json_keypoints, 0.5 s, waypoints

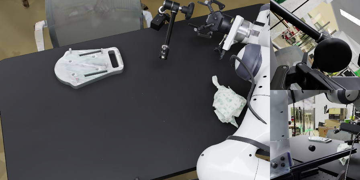R 752 -118 205, 47 86 19, 45 -42 79, 89. Camera -267 341 1251, 56 -13 -82, -21 -98 0
{"arm": {"points": [695.5, -221.2, 181.4, 727.8, -95.0, 161.9, 776.5, -140.9, 247.3]}}

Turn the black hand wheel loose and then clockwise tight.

{"arm": {"points": [712.6, -206.6, 182.2, 738.6, -78.8, 164.2, 788.1, -122.9, 250.3]}}
